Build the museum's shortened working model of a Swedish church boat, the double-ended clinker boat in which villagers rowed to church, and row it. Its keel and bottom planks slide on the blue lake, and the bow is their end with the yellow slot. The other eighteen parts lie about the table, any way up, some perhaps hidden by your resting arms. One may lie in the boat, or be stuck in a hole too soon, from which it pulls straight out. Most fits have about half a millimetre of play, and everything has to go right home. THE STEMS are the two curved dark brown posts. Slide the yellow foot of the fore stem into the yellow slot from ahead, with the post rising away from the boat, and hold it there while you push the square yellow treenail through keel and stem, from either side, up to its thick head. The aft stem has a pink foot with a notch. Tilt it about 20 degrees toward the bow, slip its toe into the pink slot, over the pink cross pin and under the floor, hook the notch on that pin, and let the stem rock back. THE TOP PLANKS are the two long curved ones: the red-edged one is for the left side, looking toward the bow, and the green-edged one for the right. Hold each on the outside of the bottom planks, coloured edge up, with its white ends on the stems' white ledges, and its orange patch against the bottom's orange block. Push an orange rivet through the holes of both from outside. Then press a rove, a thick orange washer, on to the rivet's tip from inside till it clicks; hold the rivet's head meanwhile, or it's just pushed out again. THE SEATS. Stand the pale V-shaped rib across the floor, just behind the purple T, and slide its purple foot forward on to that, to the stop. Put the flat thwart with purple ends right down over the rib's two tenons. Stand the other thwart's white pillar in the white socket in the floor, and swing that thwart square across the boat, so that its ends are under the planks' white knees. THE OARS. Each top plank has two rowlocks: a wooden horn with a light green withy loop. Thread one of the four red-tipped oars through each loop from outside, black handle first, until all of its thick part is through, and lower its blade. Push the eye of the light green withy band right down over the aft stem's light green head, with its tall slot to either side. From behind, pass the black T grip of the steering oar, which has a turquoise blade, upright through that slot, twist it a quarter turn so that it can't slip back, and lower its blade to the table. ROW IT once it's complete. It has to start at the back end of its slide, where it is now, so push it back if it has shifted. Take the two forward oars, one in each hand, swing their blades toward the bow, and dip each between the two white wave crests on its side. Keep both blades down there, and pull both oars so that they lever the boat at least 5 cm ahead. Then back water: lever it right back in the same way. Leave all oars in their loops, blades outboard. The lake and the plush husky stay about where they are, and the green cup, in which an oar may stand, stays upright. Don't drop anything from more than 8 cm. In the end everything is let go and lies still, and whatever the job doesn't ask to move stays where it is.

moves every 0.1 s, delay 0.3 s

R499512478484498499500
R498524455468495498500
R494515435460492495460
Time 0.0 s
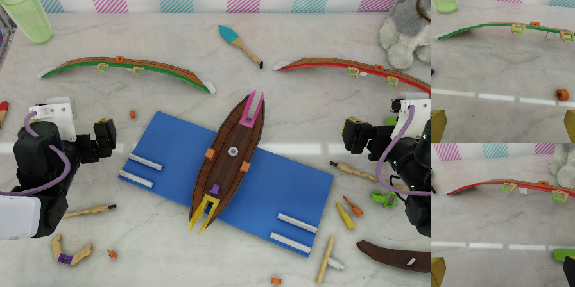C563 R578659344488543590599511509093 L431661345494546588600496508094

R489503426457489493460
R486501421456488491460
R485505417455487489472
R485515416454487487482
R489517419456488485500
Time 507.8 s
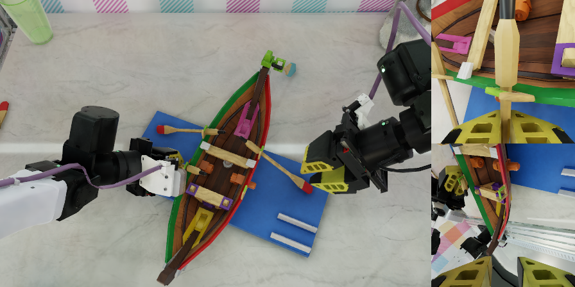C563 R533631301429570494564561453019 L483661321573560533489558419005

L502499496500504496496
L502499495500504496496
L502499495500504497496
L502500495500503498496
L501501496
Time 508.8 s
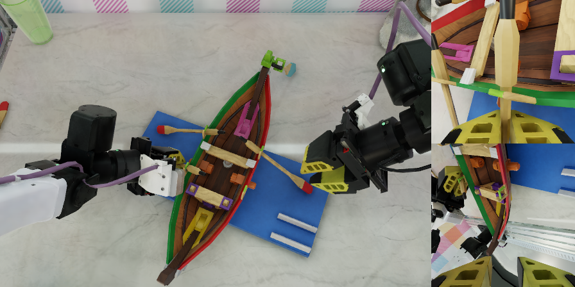C563 R533631301429570494564561453019 L484660321577556531489559420005

L499502499
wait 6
L499501499499500500516
L499501500499500500516
L499501500499500500513
hold
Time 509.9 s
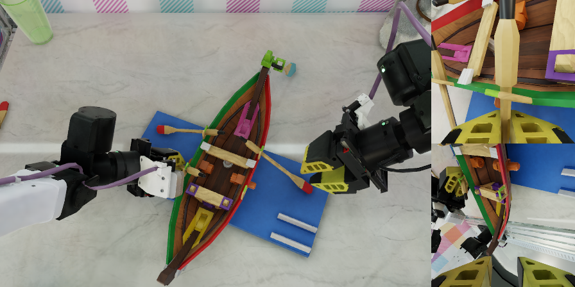C563 R533631301429570494564561453019 L484660320577556530489559420006

hold
hold
hold
hold
hold
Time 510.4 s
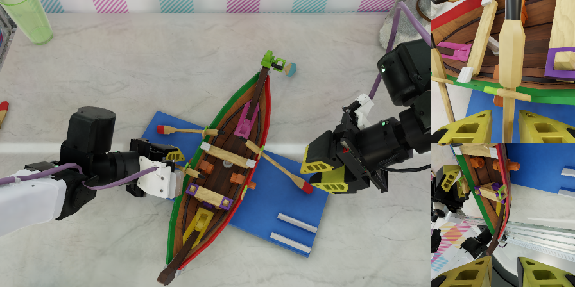C563 R533631301429570494564561453019 L484661321577556530489558420020

hold
hold
L501498501
L501498501
L501498501
L501498501
L501498501
L501498501
L501498501
L501498501
L501498501
L501498501
L501498501
L501498501
L500498501
L500499501
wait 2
L492495493498500500500
L483491485496501500500
L476477478495498495516
L474467473495494490516
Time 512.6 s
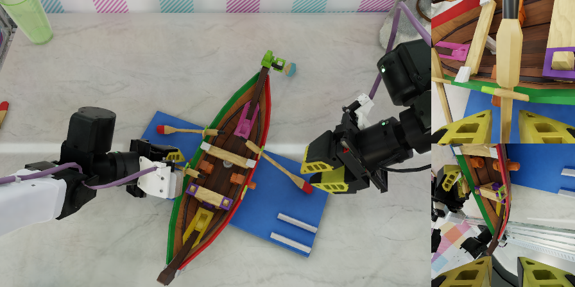C563 R533631301429570494564561453019 L484661320577557529489557419020

L465462464493488482508
L457464456489483475500
L446472462488478471500
L443477471489475469500
L438491484488472471500
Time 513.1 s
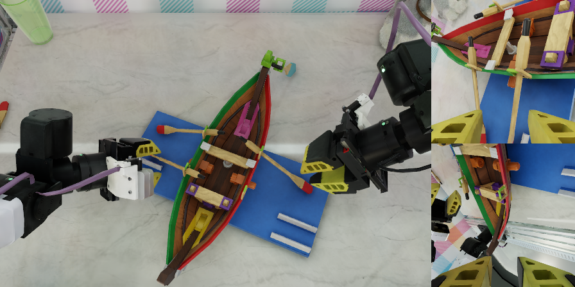C563 R533631301429570494564561453019 L472647315579547538503559420036

L435501493487470473500
L432510502487467476500
L429515508488465479500
L427521513489463482500
L424526517489461484500
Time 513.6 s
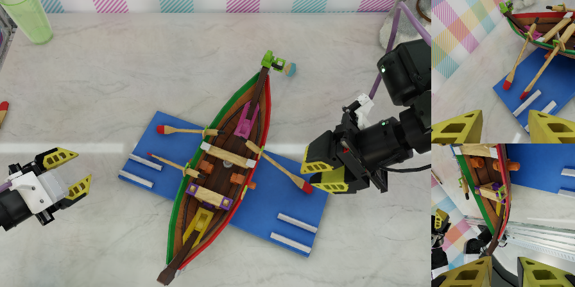C563 R533631301429570494564561453019 L443638311566527570556545430036

L422534518487459486500
L418536518487457489500
L419540517486458492500
L419542517486460494500
L425538517487466497500
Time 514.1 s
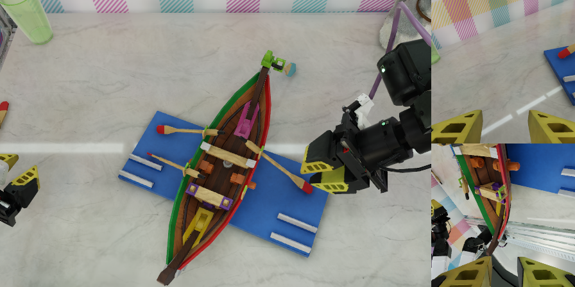C563 R533631301429570494564561453019 L417647317537529588588520457036

L428532517490471500500
L440524513493478501500
L451522509494483501500
L465515505496487502500
L475511502497491502500
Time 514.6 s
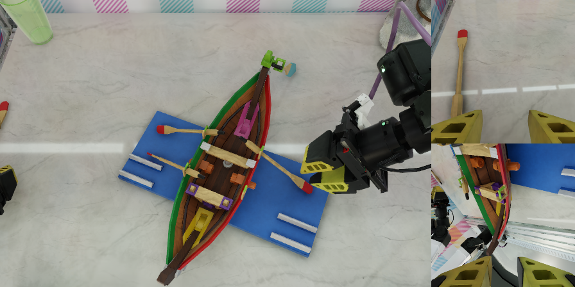C563 R533631301429570494564561453019 L391667324505549587600500495036

L483506500499493502500
L486502499500494502500
L489501499500494502500
L490500499500495503500
L490500499500495503500
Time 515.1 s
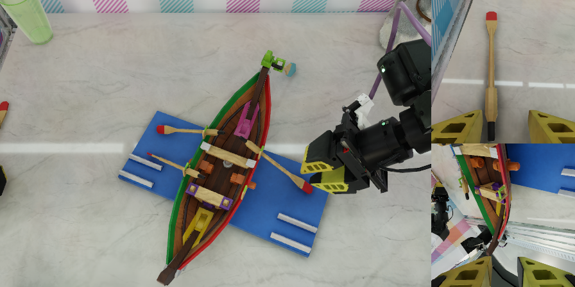C563 R533631301429570494564561453019 L382673327498554584600498503036

L490500498500495503500
L492501498500496502500
L495502498500497501500
L498502498
L500502499
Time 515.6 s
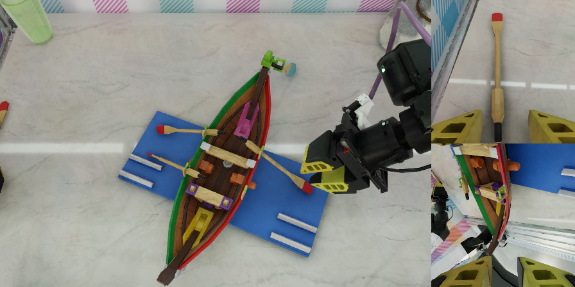C563 R533631301429570494564561453019 L380673327495553584600500506036

L502502498
L502502498
L503502498
L503502498
L503502498
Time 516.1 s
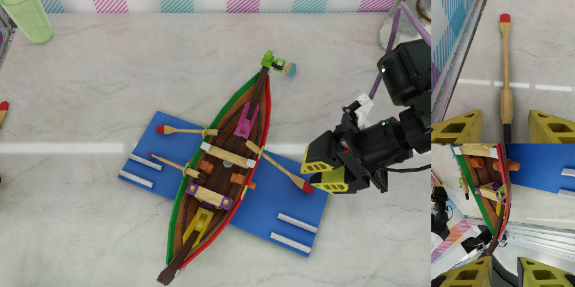C563 R533631301429570494564561453019 L379673327492553584600501508036

L503502498
L502501499
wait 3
L500502506
L498503511501500501500
L497504515
L494500518503499503500
L493494518504499504500
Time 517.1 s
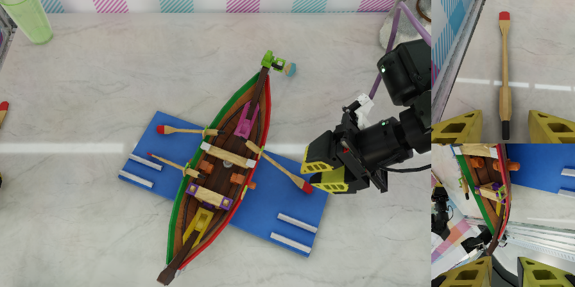C563 R533631301429570494564561453019 L379674326493554584600500508036

L492493517504499504500
L493494516503500503500
L495497516502501503500
L496498516502501502500
L497499514
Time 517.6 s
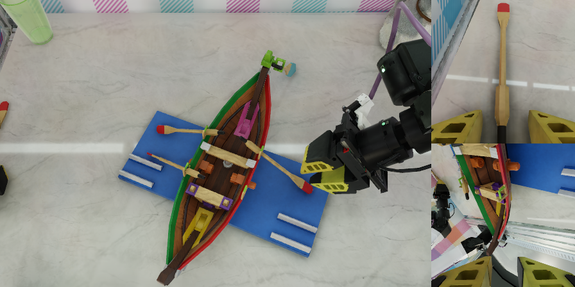C563 R533631301429570494564561453019 L380677328493555583600499509036

L497499511
L497499509
L497499508
L497499508
L498499508
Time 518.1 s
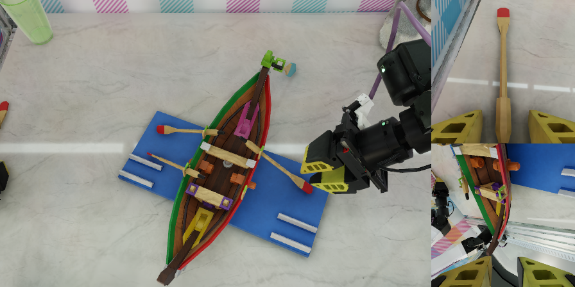C563 R533631301429570494564561453019 L379677331493553584600500508036

L498499507
L498499506
L498499503
L499499502
hold
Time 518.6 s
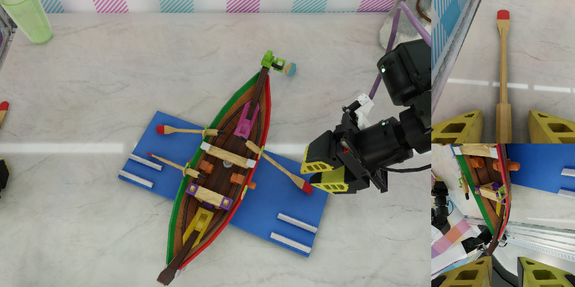C563 R533631301429570494564561453019 L379677332493553585600500508036

hold
hold
L500499500500501500464
L500499500500501500464
L500499500500501500486
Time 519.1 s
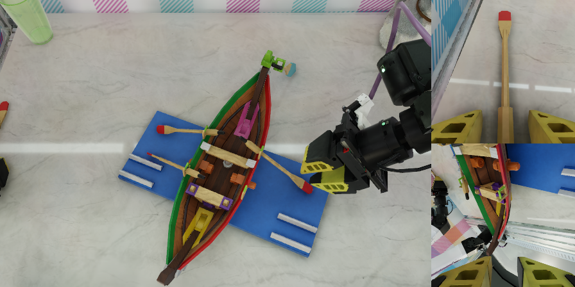C563 R533631301429570494564561453019 L379677333492553584600501509036

L501500499499501500491
L501500499499501500491
L501500499500501500491
hold
hold
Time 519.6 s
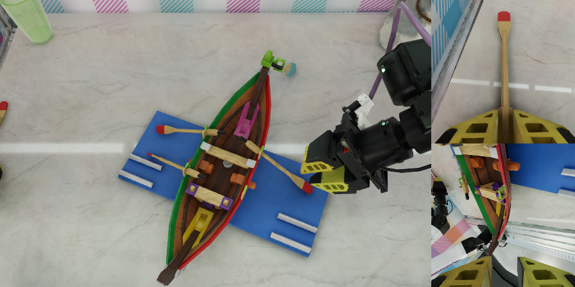C563 R533631301429570494564561453019 L379677333492553584600501509010

hold
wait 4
L502500500
hold
hold
hold
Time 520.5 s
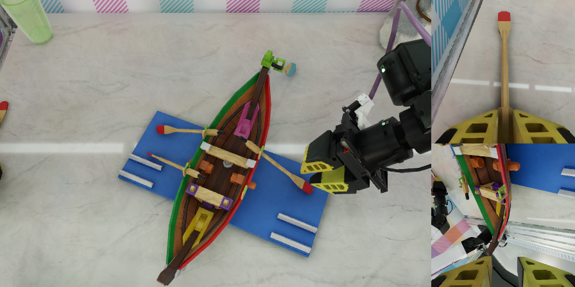C563 R533631301429570494564561453019 L379677333493553584600501508010

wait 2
R502497501506495498500 L502490499499501501491
R504494501512489497500 L504480498499502501491
R502489506522482496500 L513474497502510510491
R500485510529478494500 L519472497507518519491
R495484514534474493508 L538475493509524524491
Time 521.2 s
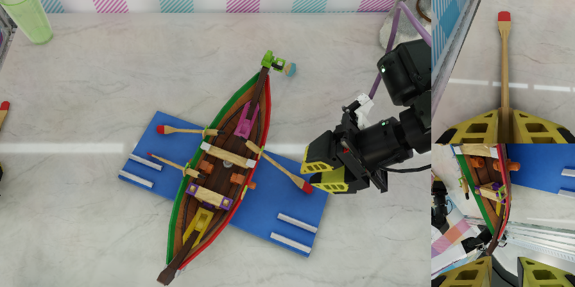C563 R533631302429570494565561455019 L379676333494554584600500507010

R492485517537472492508 L553475490509528527491
R489485521539471491500 L563463493513529530491
R486487524540472491500 L565455497516530531491
R483489528541472491500 L566455498517528530491
R481491532542472491500 L566458498516526529491
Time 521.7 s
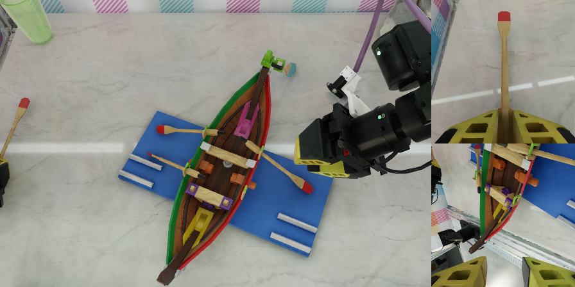C563 R531625305433574499574567496027 L392668329504548587597520484011

R478492535543472490500 L567460499516524528491
R476491538543472490500 L565461499517522527491
R474490539544472490500 L561462501519519527491
R473489540544473490500 L558462502521517527491
R472488540545473490500 L559460505524516527491
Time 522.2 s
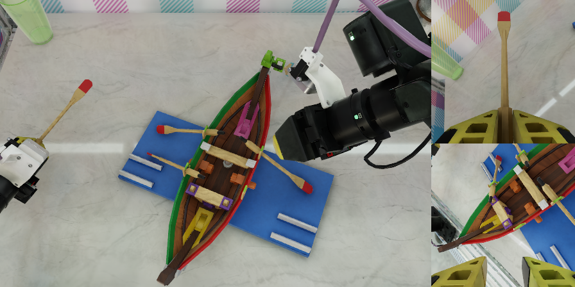C563 R524621309437577509572553545027 L418650328524532592573556461011

R470487541546474490500 L559455508528516527491
R469487543546474490500 L558448513533516525491
R467486544547475489500 L557438518539516523491
R466485544547476489500 L551442523541515519491
R464484544548476489500 L547447524541515516491
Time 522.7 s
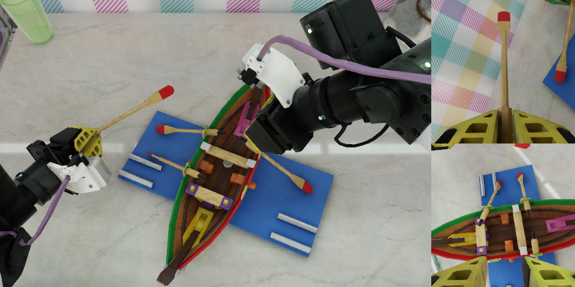C563 R513619318440577523548512587027 L452636326554518582530587461011

R464484544548477489500 L531459527536512512491
R463484545548478490500 L521466526532511509491
R464487542545481490500 L509477524524507505491
R466489540542483491500 L502487522516503502491
R471494534535488492500 L498487516512501500491
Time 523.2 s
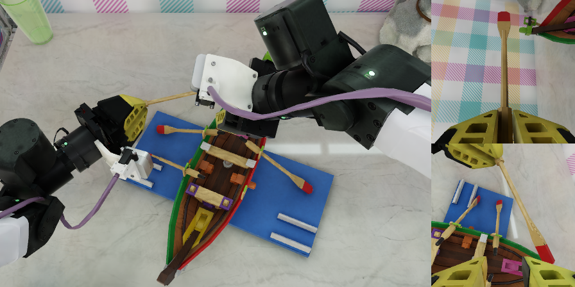C563 R501618327440571537514464592027 L472626333572505569503599490011

R477498530529491494500 L496484511510499499491
R484503523521495495500 L497481508510499499491
R490507518514498496500 L498482507508498498491
R493508515509500497500 L497483508507498498491
R495506513507502499500 L497485508507498498491
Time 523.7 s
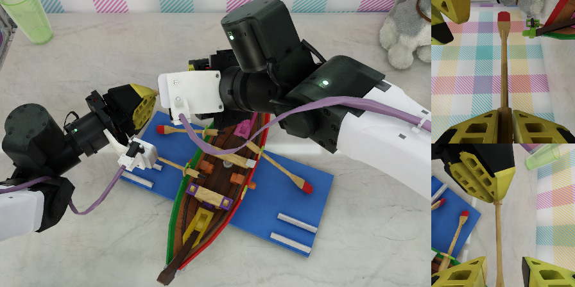C563 R490617335438562548490433573027 L475627337577501564498600500011

R496505512506502499500 L497487507505498498491
R496505512505503499500 L497493504503498499491
R496503511505503499500 L498497502
R496503511505503500500 L498499502
R497503510504502500500 L499500502
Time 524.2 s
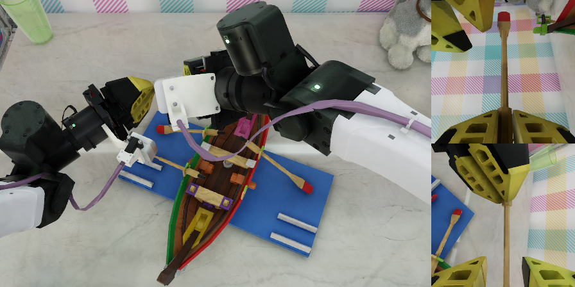C563 R489618336437560550486429569027 L474623339576496564499600507011

R498502507
R499501504
R500500502
hold
hold
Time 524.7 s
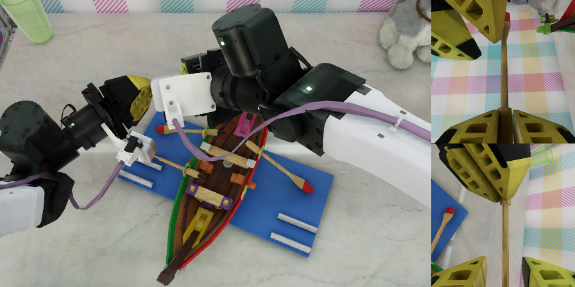C563 R488618339439558553487426566027 L474622339576495564500600508011

hold
R501502499
hold
hold
hold
hold
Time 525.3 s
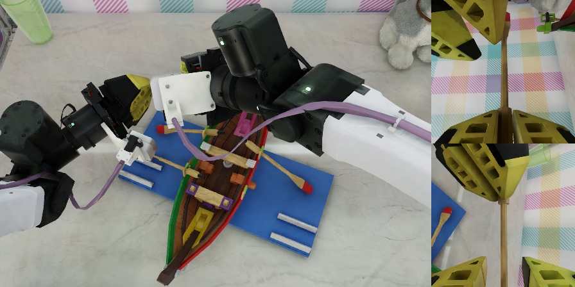C563 R488618339439558554487426566027 L474622339576495565500600508011

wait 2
R495502505
R491505509501501500500
R489505511
R488499512503500502500
R488491511504500503500
R488488511504500503500 L501497498
R488489510504500503500 L501496498
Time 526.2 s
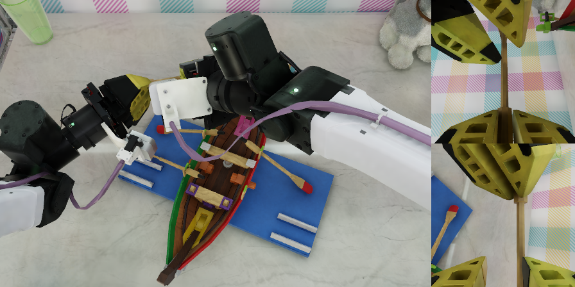C563 R487624341441561552485428568027 L474623339576496565500600507011

R489491509503500503500 L502496497
R489493509503500503500 L503496496502503500491
R489495510503500502500 L504496496502503500491
R490494509502500502500 L504496495502503500491
R493493506 L503496497
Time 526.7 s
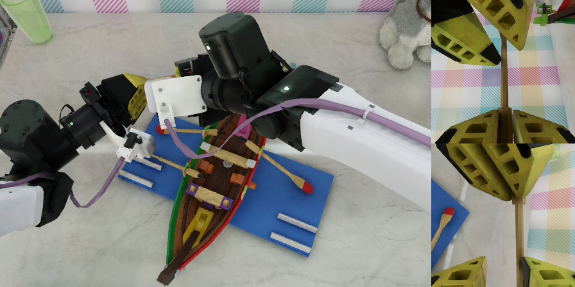C563 R485625342440560553486427567027 L472623341573497568499600505011

R494488504502500502500 L501496498
R495486503503500502500 L500496500
R495487503503500502500 L500498500
R495487503502500502500 L499498500
R496488503
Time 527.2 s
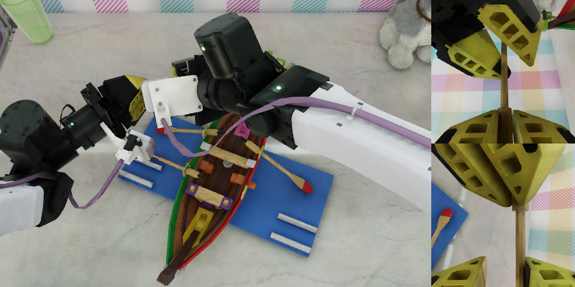C563 R484627344440560553486427567027 L473623340575496566500600506011

R497492502 L498499501
hold
R500503499
R501504499
R501503499
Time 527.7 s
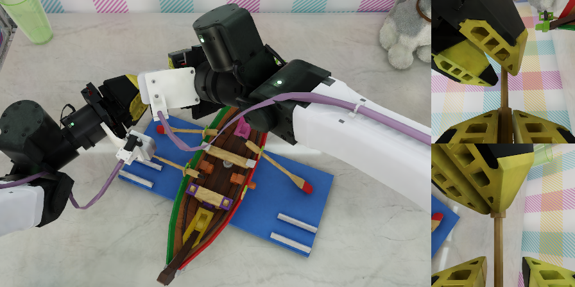C563 R483623345439557554488425565027 L474623339576496565500600507011

R501502499
R501502499
R501502499 L499502501
L499502501
hold
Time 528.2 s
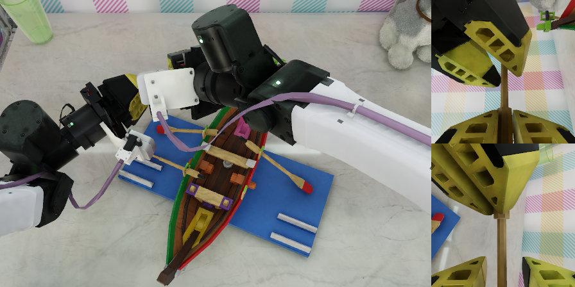C563 R482623345439558554487425565027 L474622339576495565500600507011

hold
hold
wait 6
R500500500500500500472
R500500500500500500472
R500500500500500500491
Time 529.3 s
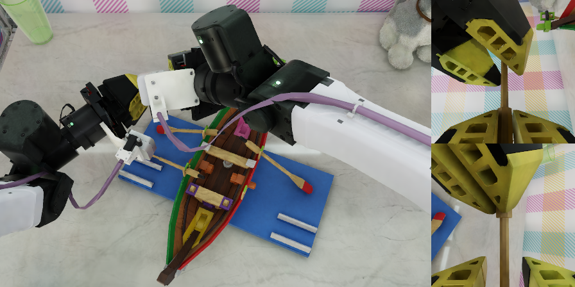C563 R483624345439558554487426565027 L474622339576495565500600507011

R500500500501500500495
R500500500501500500495
R500500500501500500495
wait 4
L500501500500500500516
L500501500500500500516
L500501500500500500514
hold
